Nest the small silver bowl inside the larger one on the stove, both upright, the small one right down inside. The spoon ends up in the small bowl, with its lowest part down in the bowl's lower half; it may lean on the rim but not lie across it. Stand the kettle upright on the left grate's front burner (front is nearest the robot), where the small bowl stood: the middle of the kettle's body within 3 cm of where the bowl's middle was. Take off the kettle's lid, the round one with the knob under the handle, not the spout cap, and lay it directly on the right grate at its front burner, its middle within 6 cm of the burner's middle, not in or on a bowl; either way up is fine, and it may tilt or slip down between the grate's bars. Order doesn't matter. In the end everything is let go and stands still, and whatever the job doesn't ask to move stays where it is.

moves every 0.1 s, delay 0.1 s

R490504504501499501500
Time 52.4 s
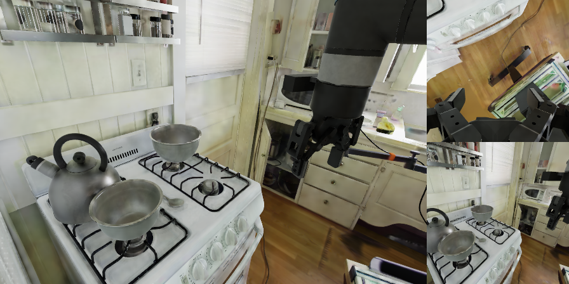C526 R548555335501600501591499543085

R481508509502497501500
R462515517503495503491
R451520522504493503491
R439525527505492504486
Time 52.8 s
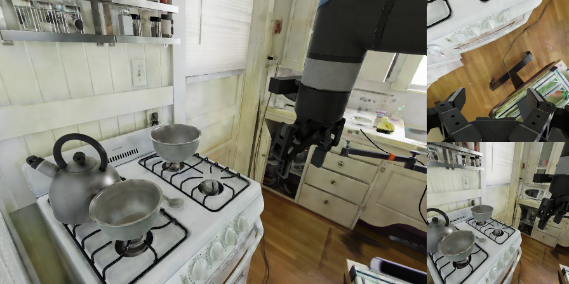C526 R537559341497600505588500547076

R437526528505491504494
R435526529505491504488
R436526528505491504494
R436526528506491504488
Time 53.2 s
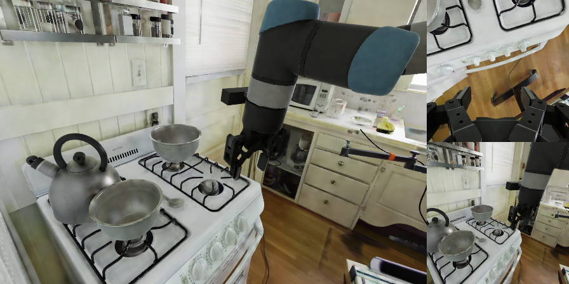C526 R517567350492599510583501555066

R436527528506491504494
R436526528505491504488
R436527528505492504494
R436526528505491504488
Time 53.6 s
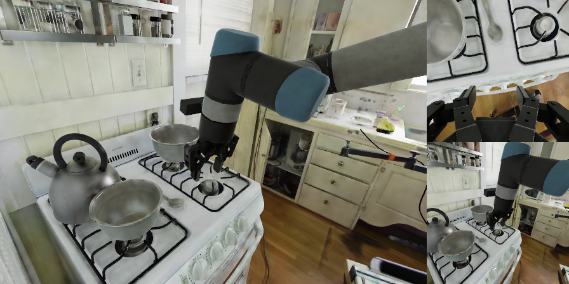C526 R494575361485598516577501564053

R436527527506491504494
R438525526505491504489
R441525525505492504494
R454520519504494503492
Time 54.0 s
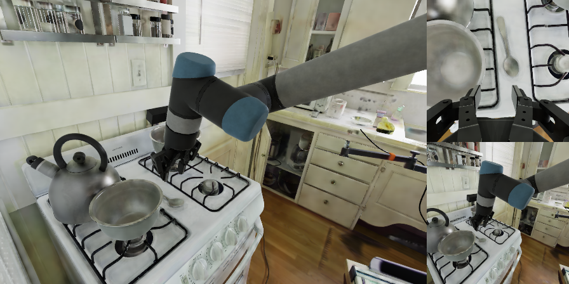C526 R469585373477595521569501572039

R466516514503495502500
R484509505
R494504502
R500502498
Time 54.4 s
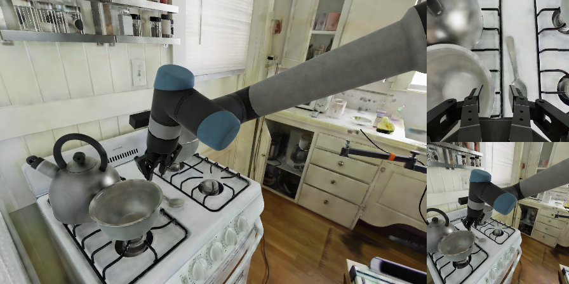C526 R460589377474594523566500575036

R500502498
R500502498
R501502499
R501502499
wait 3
R503506495
R505510492500501500500
R503521493
R500526497
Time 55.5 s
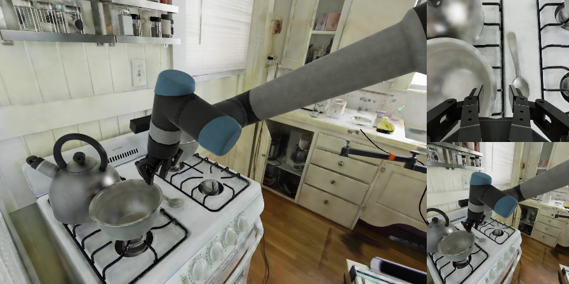C526 R461592375475594523566500575036

R498526500
R499521501
R499512501
R500506501
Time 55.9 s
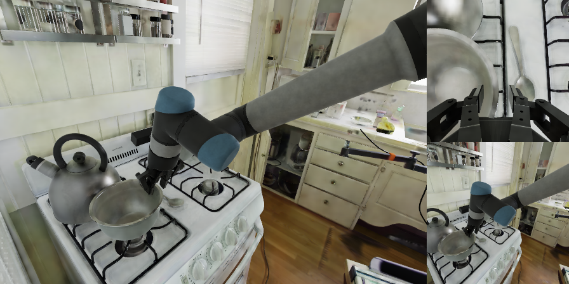C526 R461600375474594523566500575036

hold
hold
hold
R500501500499501500464
R500501500499501500464
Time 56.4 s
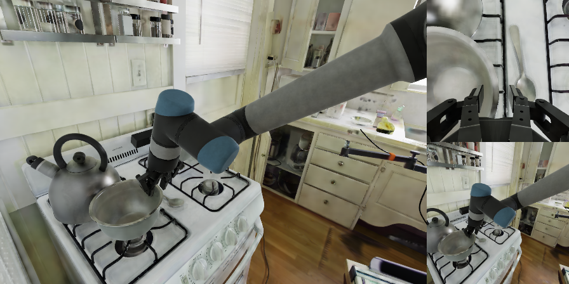C526 R461600375474594523567500575034

R500500500500501500467
R500499501500500500482
R500500501500500500488
R500500500500500500488
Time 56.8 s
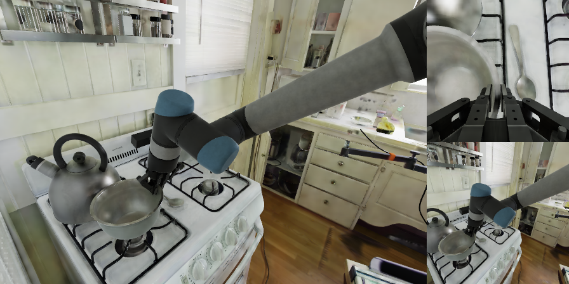C526 R461601375475594523567500574012

R500500500500500500488
hold
hold
hold
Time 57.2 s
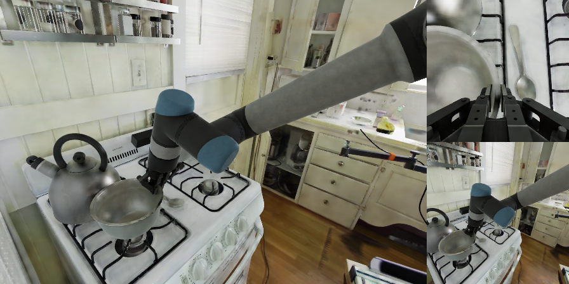C526 R461600375474594522567500574011

hold
R505492497
R509483494
R515468498501500499490
R517460504501500499490
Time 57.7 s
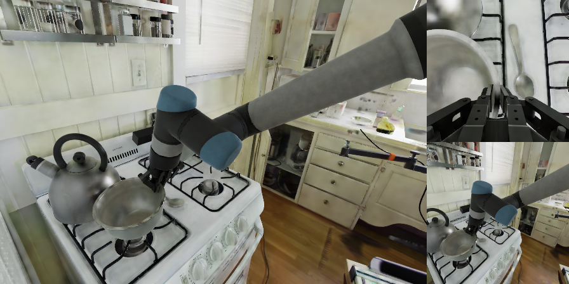C526 R463597374475594522567500574009

R516455523502500499491
R513456538502500499491
R508459556503500498491
R507461562503500498491
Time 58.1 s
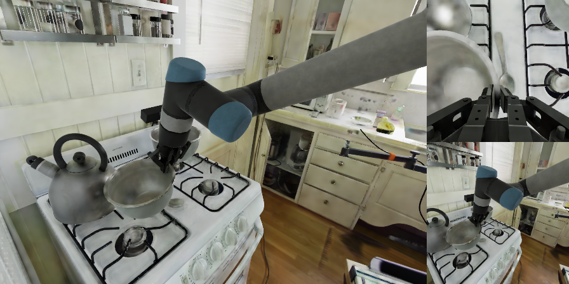C526 R468584382477594524567497574008

R505462567504500498491
R506464567503500498491
R505466568503500498491
R506469568503500498491
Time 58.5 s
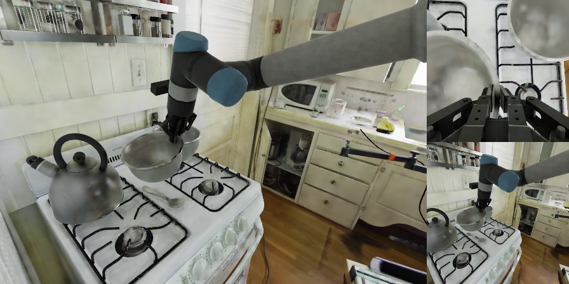C526 R471570408481594527567492574008

R506472569503500498491
R506474569503500497491
R506475571503501497491
R506477571504501497491
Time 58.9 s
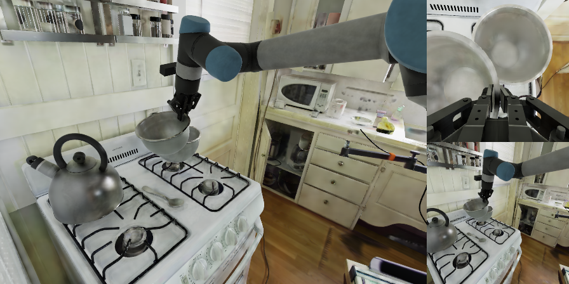C526 R474561433485594530566487574008

R507479572504500498491
R507481571503500498491
R506491564503500498491
R505500557503500498491
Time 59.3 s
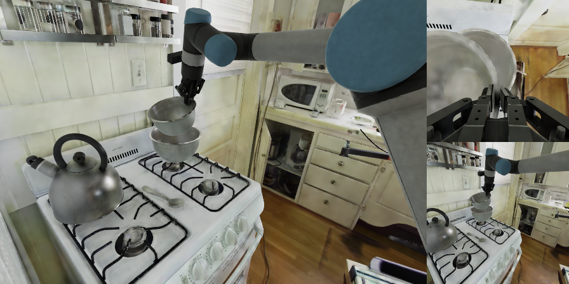C526 R477555457488593534566482573008

R504518541
R503528531501500499491
R502532515
R501527508
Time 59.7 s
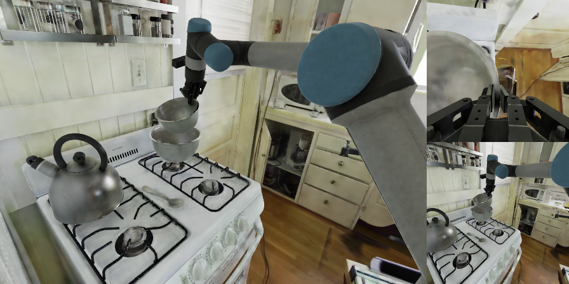C526 R478562468489593536566480573008

R500515502
R500506502
hold
hold
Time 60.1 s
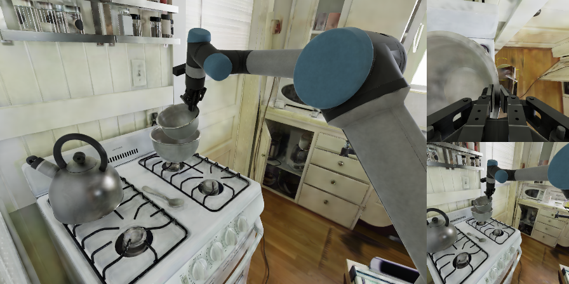C526 R478567469489593536566480573008

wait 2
R496510501499500500491
R493520502497500500491
R490539502495501501491
R488550501494501501491
R491550499496501501491
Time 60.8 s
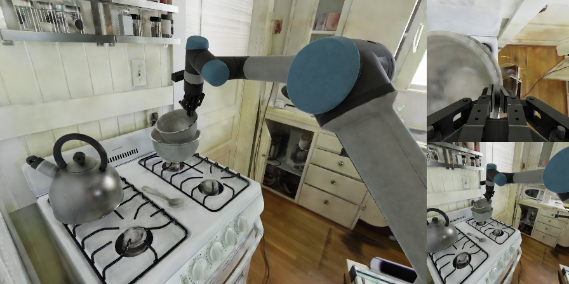C526 R476579470489594531566484573008

R495542499
R498529498
R498525498
R499514498
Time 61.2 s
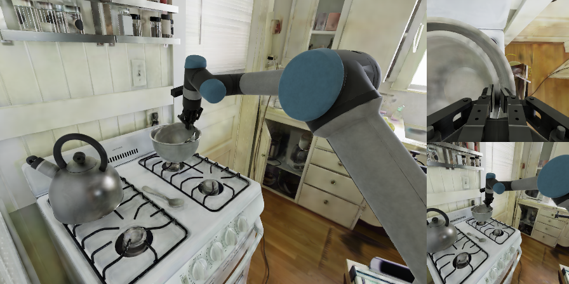C526 R475591471489595530567485573008

R499507498
R499502498
R499502498
R499501498
R499501498
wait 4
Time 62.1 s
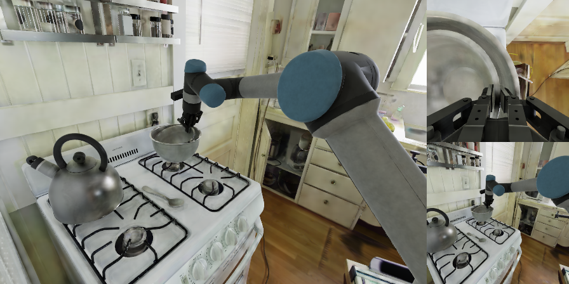C526 R474593470489595530567485573008

R500500500500499500514
R500499500500499500508
R500499500500500500508
hold
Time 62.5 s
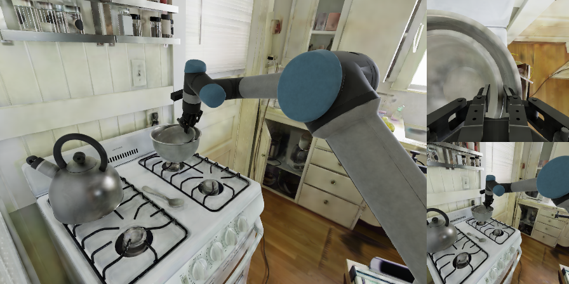C526 R474593470489595529566485574017

hold
hold
hold
hold
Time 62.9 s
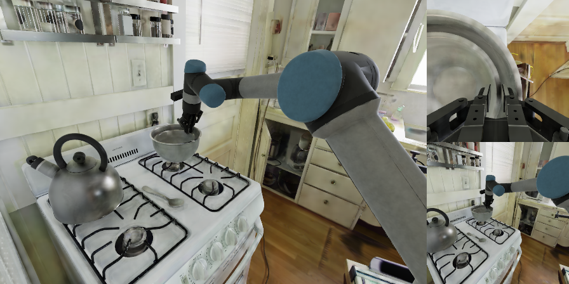C526 R474593470489595529566485573016

hold
R499492500
R499486499
R497473497
R496464496
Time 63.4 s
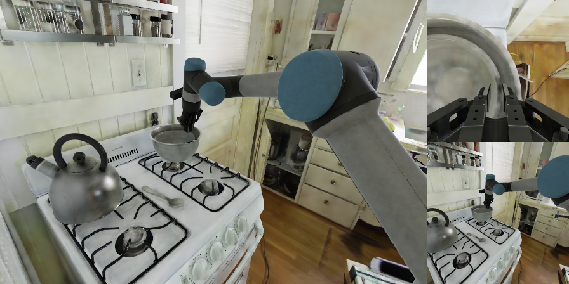C526 R474591470489595529566485573016

R494458481499499500500
R495458468498498499500
R495471446496497498500
R496484436494497497500
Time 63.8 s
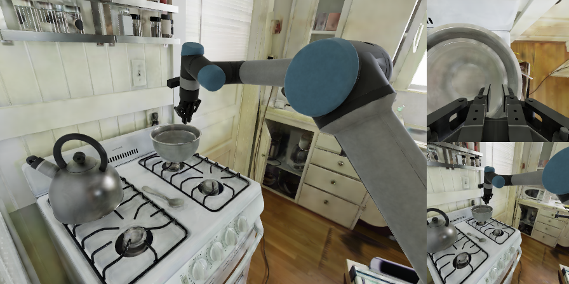C526 R472576460489596527565486575016

R496499429493496497500
R496503431493496497500
R494512434494496498500
R493517436494497498500
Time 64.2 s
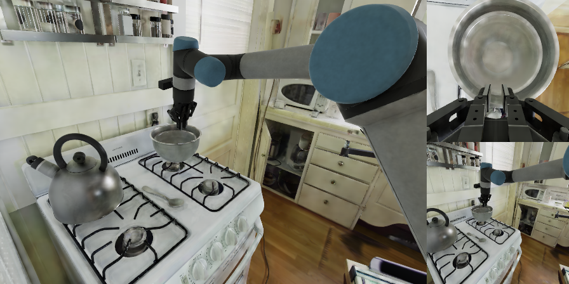C526 R470578435492598518561491579016

R491525439494497498500
R490529441494497497500
R488537444494497497504
R487542446494497498500
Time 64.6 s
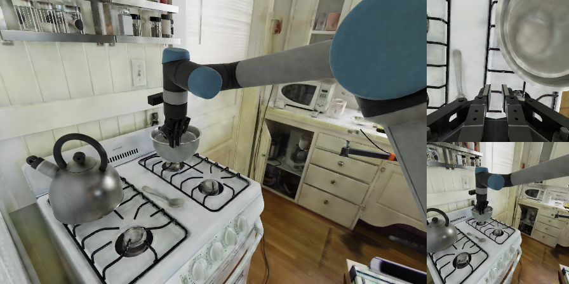C526 R467587417494599511558494581017

R486546450494497498505
R486548453495497498500
R489540465496498498500
R493531474497498499500
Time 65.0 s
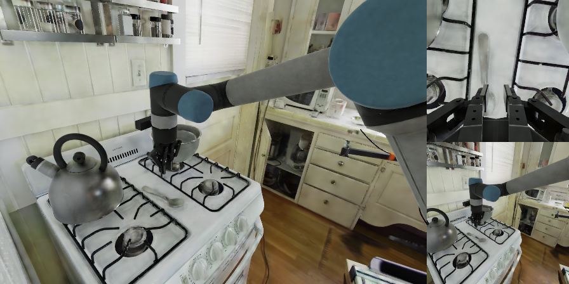C526 R461604398497600504554499584022

R497516487
R499509493
R500504498
R500504499
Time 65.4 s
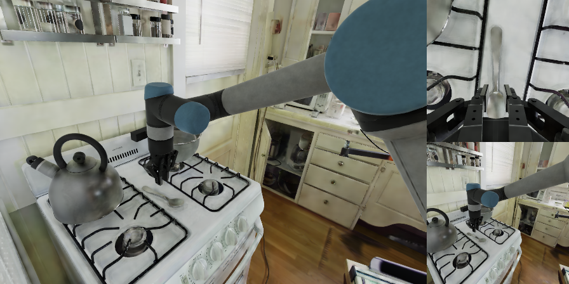C526 R460607395497600502554500584022

R500503499
hold
hold
hold
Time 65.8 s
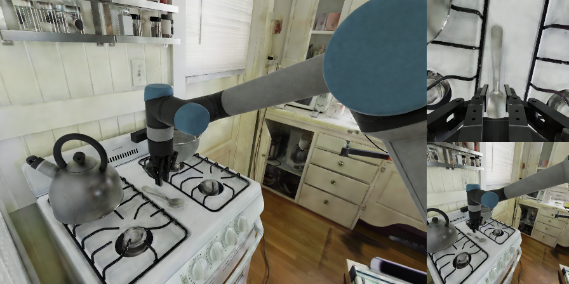C526 R460608395497600502554500584022

R500513500
R500525500
R500534500
R500533500
R500527500
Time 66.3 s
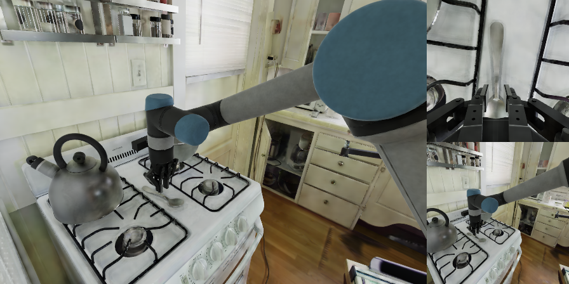C526 R460617395497600502554500584022

R501521500
R501511500
R501505500
hold
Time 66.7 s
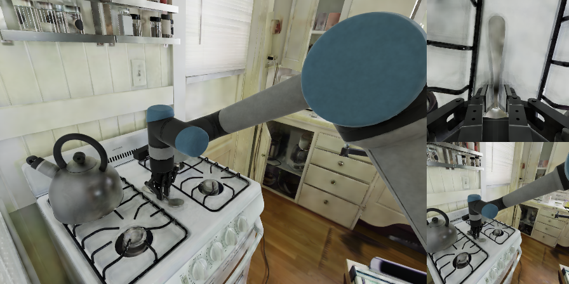C526 R460622395497600502554500584022

hold
R500501500500501499478
R500501500500501499478
R500500500500501500481
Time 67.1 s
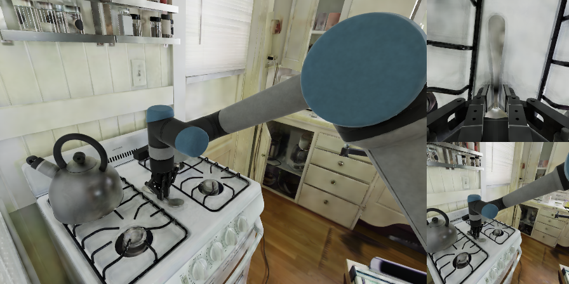C526 R460623395498600502554500584010

R500500500500500500490
R500500500500500500490
R500500500500500500490
hold
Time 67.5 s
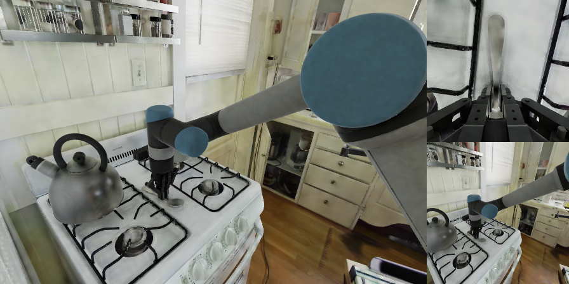C526 R460623395497600502554500584010

hold
hold
hold
R501488501
R501476503
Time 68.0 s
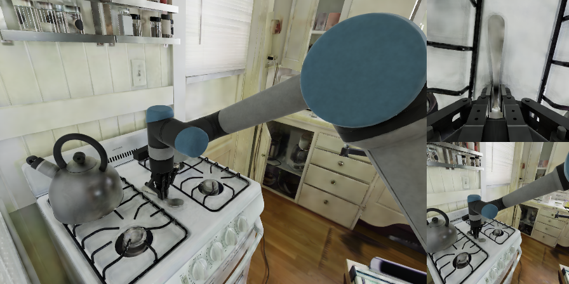C526 R460623395497600502554500584010

R499455513502500503490
R497441524504500507490
R496432540507501512490
R496433549509501514490
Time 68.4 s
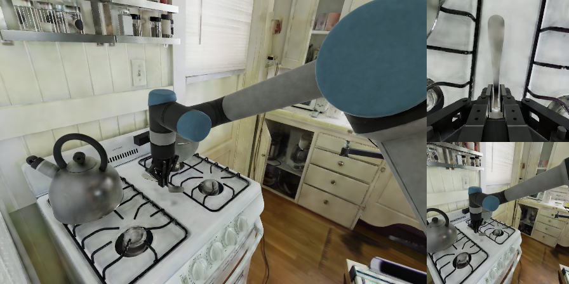C526 R460609399493600504554500584010

R496434556511501516490
R496434557511500516490
R496438561512501517490
R495443564512501518490
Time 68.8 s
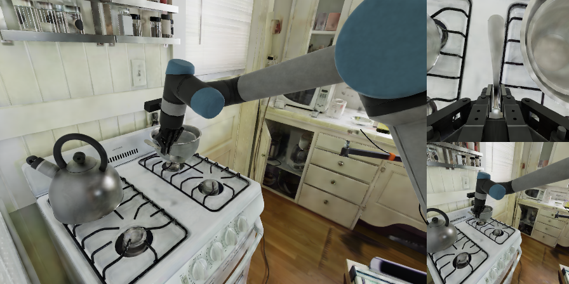C526 R459586421473595517555500584010

R495451569513501520490
R495456572514500521490
R496473570514501520490
R497487564512501519490
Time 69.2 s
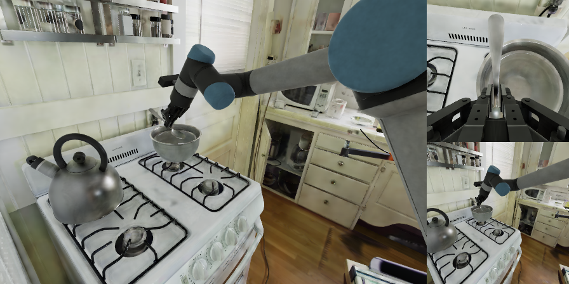C526 R458573442454584530555500583010

R498511548509501514490
R498525536507500510490
R499533518504500505490
R500530510502500503490
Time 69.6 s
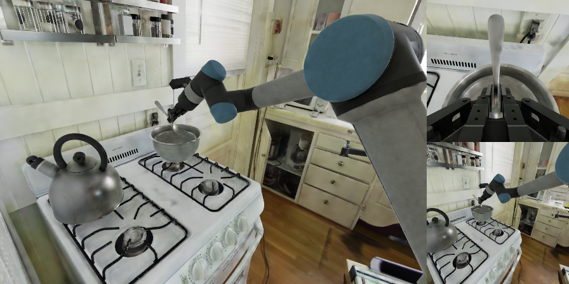C526 R457579459441571540556500583010

R501518503
R501507503
hold
hold
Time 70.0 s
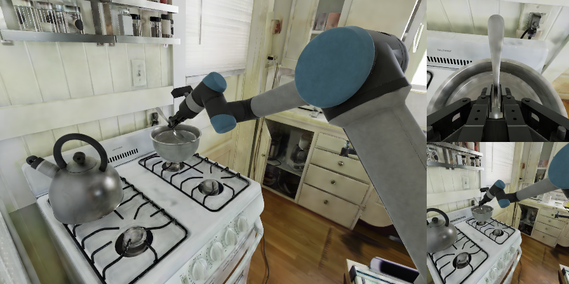C526 R457583459441570540556500583010

hold
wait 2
R500508500
R499516500
R499532499499501500490
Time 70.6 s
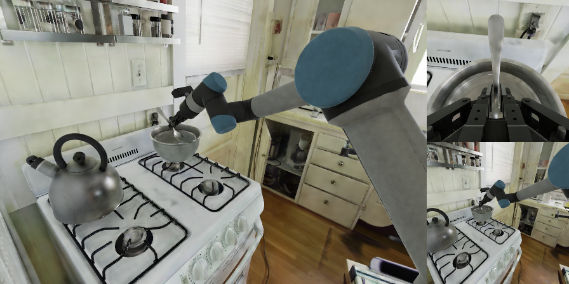C526 R458586459441570540556500583010

R499540499
R500540498
R499533498
R499524498
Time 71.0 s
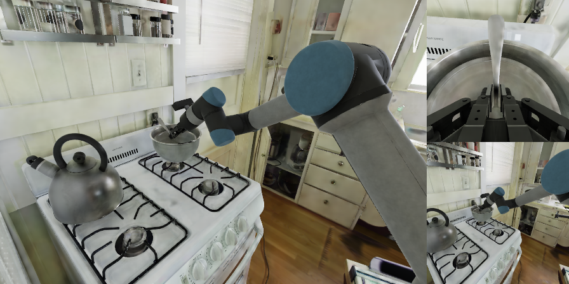C526 R458597460441570540557500582010

R499521498
R499512498
R499507498
R499502498
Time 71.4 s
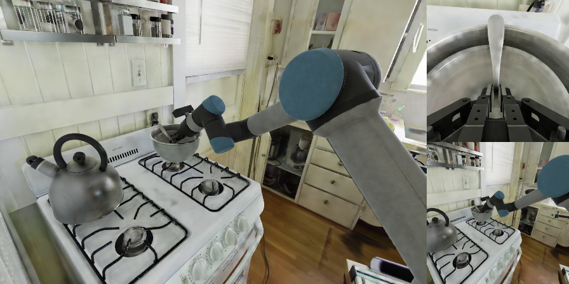C526 R458603460441570540557501582010

R499502498
R499502498
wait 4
R500500500500500500514
R500500500500500500514
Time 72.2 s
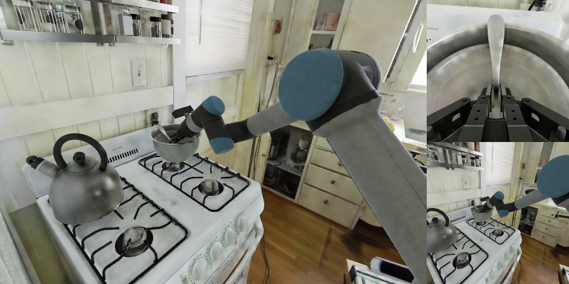C526 R457603459441570540557501582010

R500500500500500500514
hold
hold
hold
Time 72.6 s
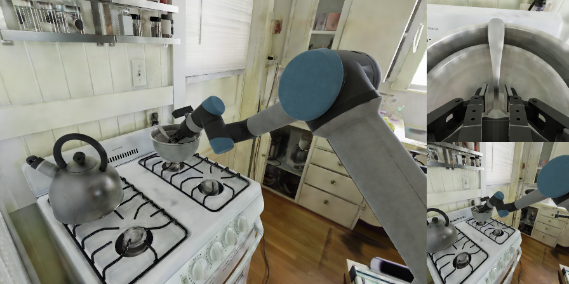C526 R457603459441570540557501582024

hold
R506491496
R512482492
R515458490
R513441492
R503433485500498499500
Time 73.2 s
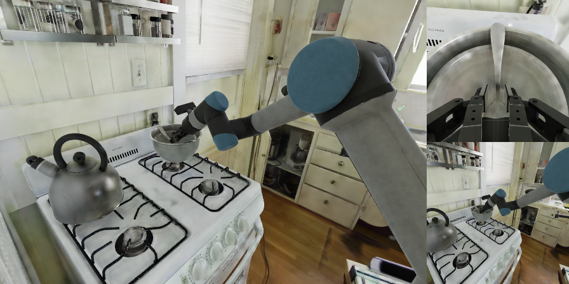C526 R461593456441571540557501582024

R495438477500496498500
R479452460499491496500
R469461450499488496500
R460470440499486495507
